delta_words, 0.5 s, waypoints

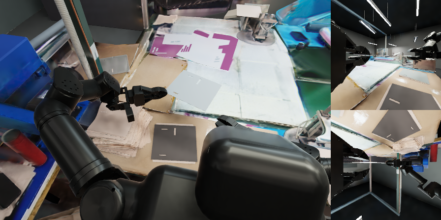R 219 612 429, -69 0 73, 1 -100 0, 29. L -5 621 597, 97 2 23, -2 100 -1, 2. Camera 802, 0 78 62, 100 0 0

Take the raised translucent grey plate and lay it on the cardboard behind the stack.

R right 72 up 24 near 15 tipaway 0 open 1 L left 10 down 6 away 15 tipnear 3 ccw 13 tipleft 2 close 2
